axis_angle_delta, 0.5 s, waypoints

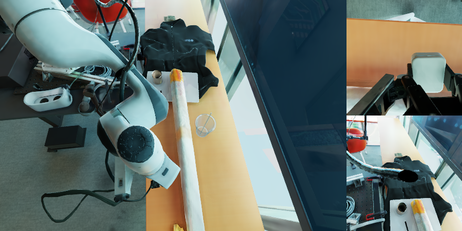R 452 -610 124, 1 1 -100, -9 100 1, 44. Camera 511 -707 763, 3 45 -89, 100 -6 0

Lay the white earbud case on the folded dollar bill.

position: 11.5 18.5 2.4; rotation: -0.01 0.01 1.00 21.8; gripper: 0.4
